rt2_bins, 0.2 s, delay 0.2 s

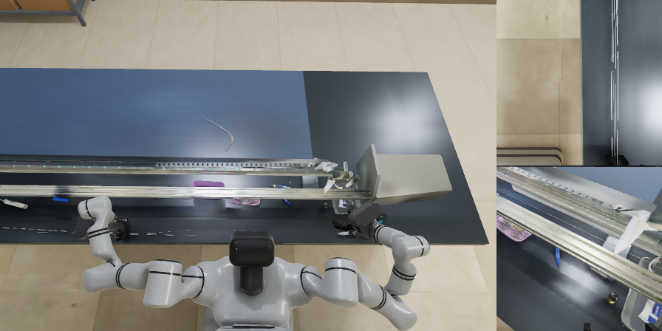R 246 -353 152, 50 26 -82, 53 -84 6, 66. L 222 502 16, 0 0 -100, 100 -1 0, 6. Camera -95 26 1254, 45 -2 -89, 0 -100 2

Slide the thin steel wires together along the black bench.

0 130 150 130 105 153 142 0 131 105 129 128 128 128 242
